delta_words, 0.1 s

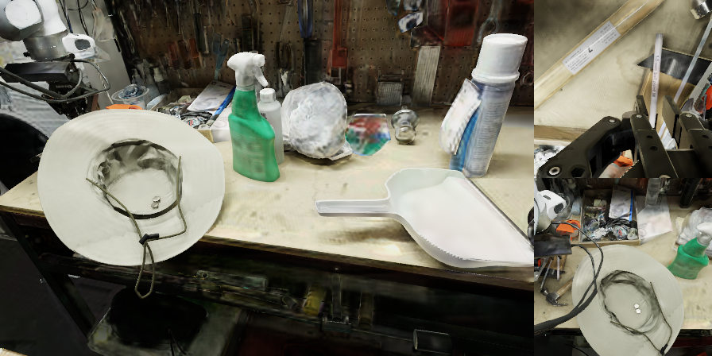R -491 335 779, -2 100 1, -99 -2 11, 22. Camera 430, -5 57 82, 100 9 0

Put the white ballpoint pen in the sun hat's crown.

R left 8 down 23 away 15 cw 1 tipright 1
